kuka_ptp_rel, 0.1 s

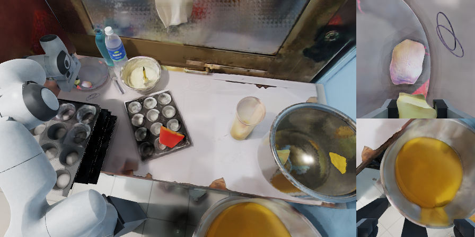R joints 0 -38 1 -159 0 121 45, 330 -216 316, 0 -2 -100, 1 -100 2, 78. L joints 79 56 -12 -76 15 124 147, 229 891 47, -9 -10 -99, -63 -77 13, 33. Camera 274 45 966, 26 33 -91, 79 -62 0

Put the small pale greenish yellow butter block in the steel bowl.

L: PTP_REL {A1 0.09, A2 -3.02, A3 -0.71, A4 -2.42, A5 -0.22, A6 -0.67, A7 -0.67}
L: GRIP(29.9)
